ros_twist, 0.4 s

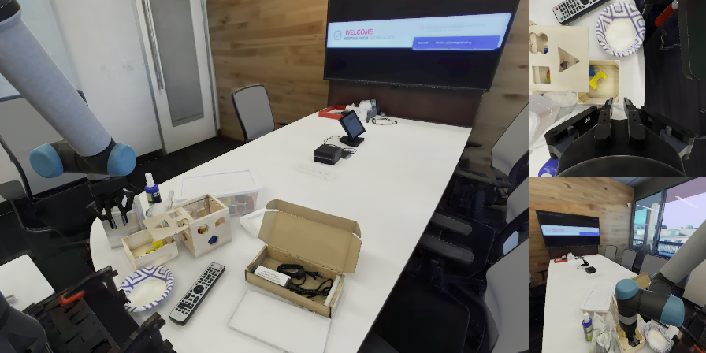R 338 307 147, -2 -11 -99, -98 20 0, 22. Camera 84 -487 650, 69 56 -46, 62 -78 -2

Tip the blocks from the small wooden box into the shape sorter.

twist: {linear: {x: -0.003, y: -0.003, z: -0.056}, angular: {x: 0.00, y: 0.00, z: 0.00}}
gripper: {position: 0.022}
